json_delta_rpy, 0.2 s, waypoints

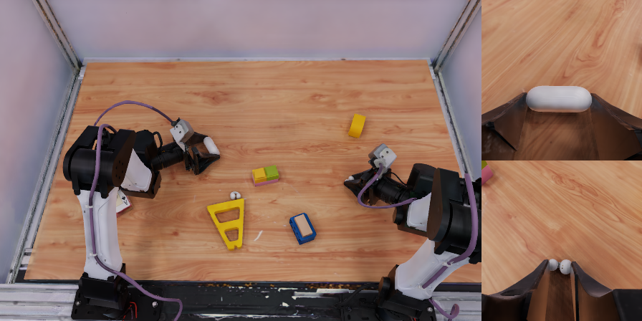R 319 -259 24, 66 68 -31, 71 -70 -2, 26. L 417 118 27, 49 -86 -9, -87 -50 4, 68. Camera -160 -5 943, 50 3 -86, 2 -100 -3

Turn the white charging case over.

{"right": {"position": {"x": -0.1, "y": 0.1, "z": 0.0}, "grip": 0.00}, "left": {"position": {"x": 3.3, "y": 0.8, "z": 2.9}, "rotation": {"roll": 0.1, "pitch": -1.3, "yaw": 0.3}, "grip": 0.30}}
